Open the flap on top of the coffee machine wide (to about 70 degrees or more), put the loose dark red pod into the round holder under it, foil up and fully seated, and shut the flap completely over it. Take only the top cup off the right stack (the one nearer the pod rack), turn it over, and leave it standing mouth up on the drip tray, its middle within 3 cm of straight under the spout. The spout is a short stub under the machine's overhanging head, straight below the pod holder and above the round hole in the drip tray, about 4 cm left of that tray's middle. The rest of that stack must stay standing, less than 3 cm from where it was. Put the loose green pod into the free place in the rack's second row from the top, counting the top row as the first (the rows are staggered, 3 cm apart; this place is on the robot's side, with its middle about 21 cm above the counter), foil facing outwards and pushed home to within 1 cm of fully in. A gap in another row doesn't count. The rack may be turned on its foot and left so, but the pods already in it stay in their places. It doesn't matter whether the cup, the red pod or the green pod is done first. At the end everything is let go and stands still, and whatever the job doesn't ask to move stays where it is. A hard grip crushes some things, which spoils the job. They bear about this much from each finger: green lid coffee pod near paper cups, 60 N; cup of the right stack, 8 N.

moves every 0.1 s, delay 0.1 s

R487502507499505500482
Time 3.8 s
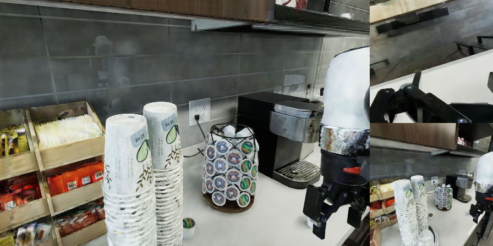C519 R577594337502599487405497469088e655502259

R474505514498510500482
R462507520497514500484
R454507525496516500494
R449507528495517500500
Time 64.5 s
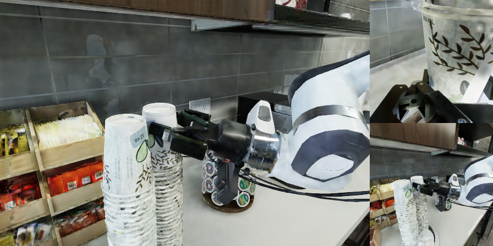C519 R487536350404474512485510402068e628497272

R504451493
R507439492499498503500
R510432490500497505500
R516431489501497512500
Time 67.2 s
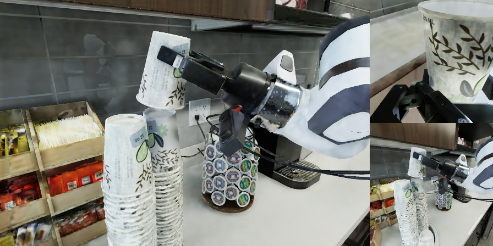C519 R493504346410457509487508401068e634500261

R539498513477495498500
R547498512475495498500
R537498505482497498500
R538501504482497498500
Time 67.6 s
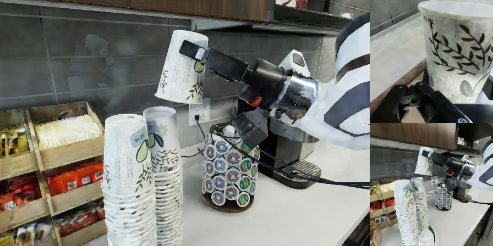C519 R502504351409460512492488401068e639501259

R539504505480496498500e530509484
R533504505483497499500e527507489
R536505508481498499500
R538507510480497499500
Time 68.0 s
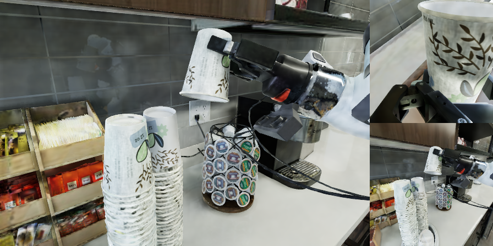C519 R513504354408464516495470405068e645503255

R533507508482498499500
R537507510482498500500
R539509511480498500500
R535509510482498500500
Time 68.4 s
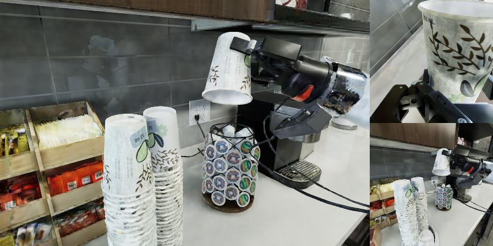C519 R523506359407468520498453412068e651504253

R538510512481498501500
R539511513481498501500
R536511512482499501500
R537512513481499501500
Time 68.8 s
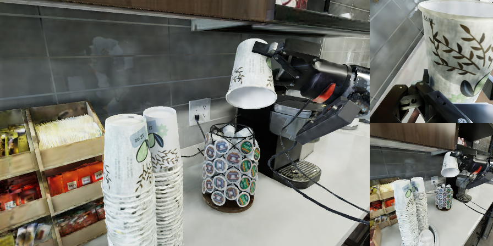C519 R534509364407472523500437422068e655506251

R538514513481499501500
R536513512482499501500
R537514514481499502500
R538515515481499502500
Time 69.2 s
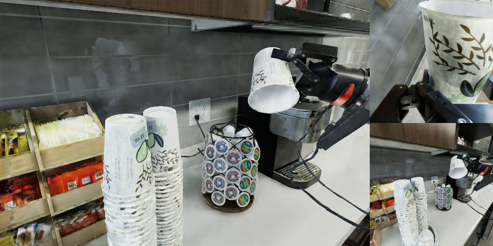C519 R544514369407476527501424435068e659508250

R536515515481499502500
R537516516481500503500
R537517517481500503500
R536517517482500503500
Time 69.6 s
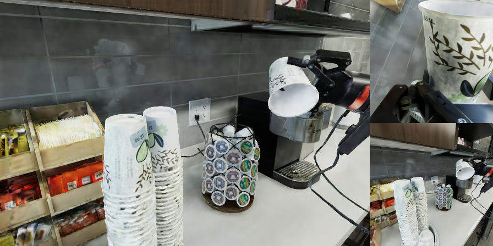C519 R555519375407480530503413451068e663509250

R537518518482500503500
R538518519481500503500
R537518519482500504500
R537518519482500504500
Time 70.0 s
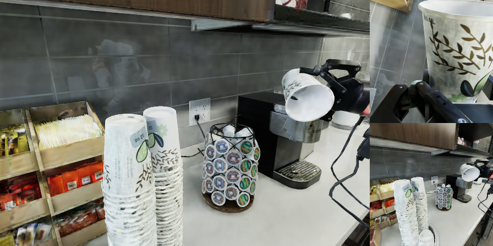C519 R566525381407484534504405468068e665509250

R536520520481500504500
R535521521482500504500e501496509
R535522522481501505500e500493512
R534523523481501505500
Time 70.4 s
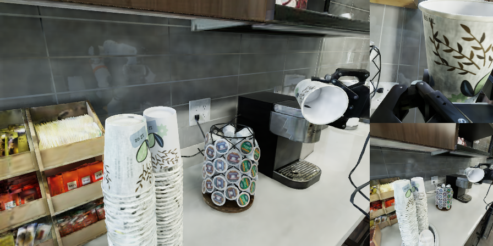C519 R577532387408488537507401486068e665509251

R533523523482501505500
R533524524482501505500
R534524526482501505500
R533523527482501505500
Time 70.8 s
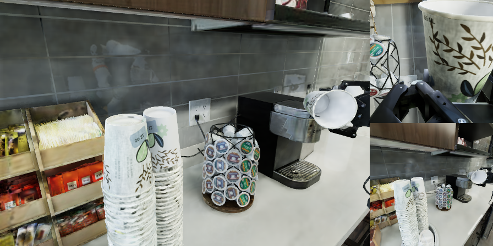C519 R587540392409491541512401505068e665507255

R534523528482501505500
R534524530481502505500
R533524530482502504500
R532525530481502504500
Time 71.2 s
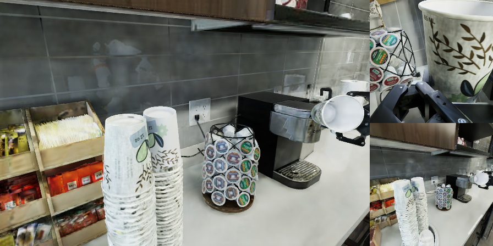C519 R597548398410495544517404523068e664505260

R532526530481502505500
R531526529482502505500
R531528530482502505500
R531529530482503505500
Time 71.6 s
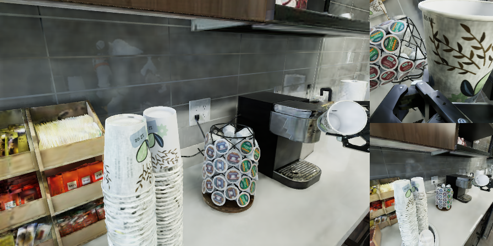C519 R606557404412499547522411539068e661501268

R529528529482502505500
R528530529482503505500
R528532530481503505500
R526530529483503505500
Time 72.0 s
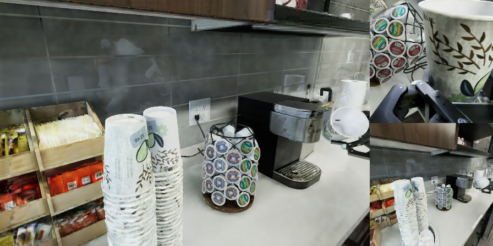C519 R615566410413503550529421554068e658498278

R525532529482503505500
R525533530482503506500
R522530529483503506500
R522532531483505506500
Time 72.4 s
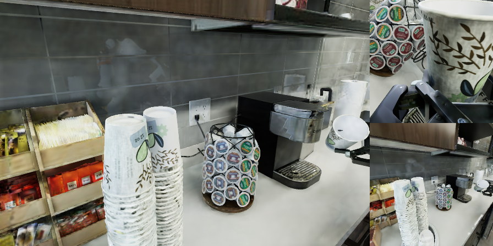C519 R622576415415507552534433566068e654497290

R522535532482506507500
R519532530484505506500
R519534530483505507500
R519537530482506507500
